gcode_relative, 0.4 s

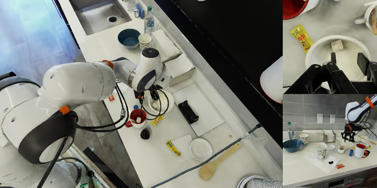R 572 -52 103, -1 -13 -99, 59 80 -11, 39. Camera 224 -262 927, 34 29 -89, 65 -76 0

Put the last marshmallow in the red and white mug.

G91 G1 X7.8 Y-22.6 Z-6.6 A12.5 B8.2 C5.4 S38.9
